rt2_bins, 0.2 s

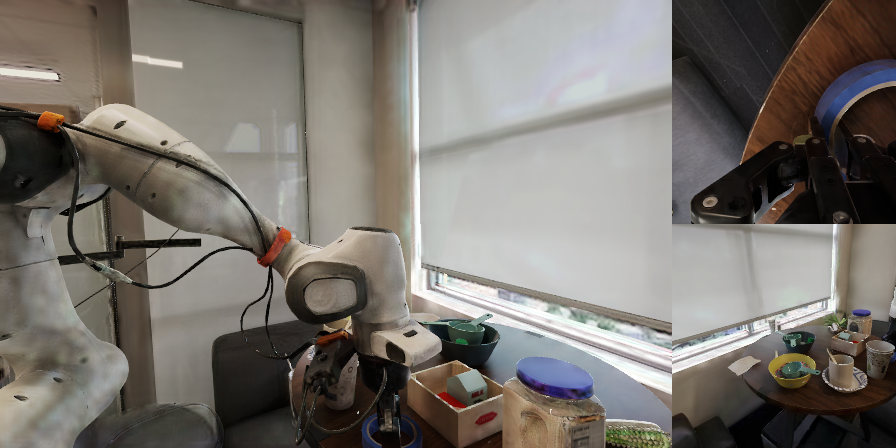R 449 -156 21, 6 -4 -100, 55 83 0, 13. Camera 169 -554 402, 44 90 -6, 90 -44 -2

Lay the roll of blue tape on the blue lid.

0 128 128 150 128 128 128 254
